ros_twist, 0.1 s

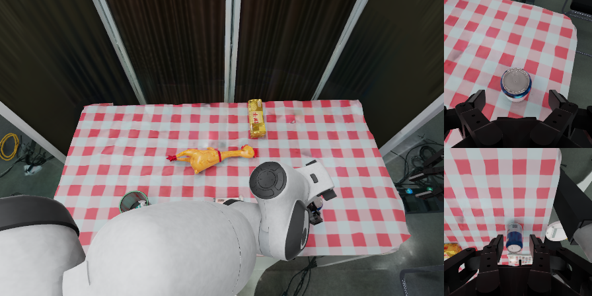R 343 -510 260, -2 48 -88, -100 -2 1, 36. L 333 -250 173, 18 -50 -85, -94 -33 0, 85. Camera 106 -9 867, 49 1 -87, 2 -100 0

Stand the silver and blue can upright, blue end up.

right_twist: {linear: {x: 0.000, y: 0.000, z: 0.000}, angular: {x: 0.00, y: 0.00, z: 0.00}}
right_gripper: {position: 0.036}
left_twist: {linear: {x: -0.005, y: 0.004, z: 0.063}, angular: {x: 0.31, y: 0.08, z: 0.01}}
left_gripper: {position: 0.085}
